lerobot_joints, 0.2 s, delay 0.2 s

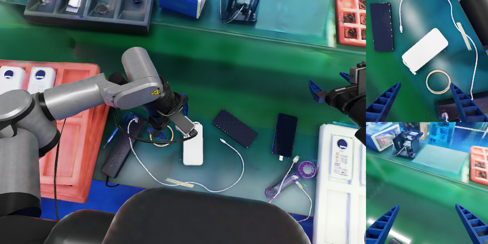R joints -22 -58 17 -62 70 -33 28, 537 -421 176, 76 29 -58, 37 -93 1, 102. L joints -58 42 -59 -93 -102 -78 -24, 327 50 145, -17 -26 -95, -84 54 0, 93. Camera 142 -3 948, 24 3 -97, 14 -99 0
{"right_j1.pos": -22.2, "right_j2.pos": -58.0, "right_j3.pos": 16.9, "right_j4.pos": -61.9, "right_j5.pos": 70.1, "right_j6.pos": -33.0, "right_j7.pos": 27.7, "right_grip.pos": 100, "left_j1.pos": -58.1, "left_j2.pos": 41.6, "left_j3.pos": -58.9, "left_j4.pos": -92.5, "left_j5.pos": -101.8, "left_j6.pos": -77.8, "left_j7.pos": -23.9, "left_grip.pos": 91}

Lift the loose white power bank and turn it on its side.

{"right_j1.pos": -22.2, "right_j2.pos": -58.0, "right_j3.pos": 16.9, "right_j4.pos": -61.9, "right_j5.pos": 70.1, "right_j6.pos": -33.0, "right_j7.pos": 27.7, "right_grip.pos": 100, "left_j1.pos": -65.3, "left_j2.pos": 33.6, "left_j3.pos": -70.5, "left_j4.pos": -89.7, "left_j5.pos": -103.9, "left_j6.pos": -75.5, "left_j7.pos": -21.7, "left_grip.pos": 91}
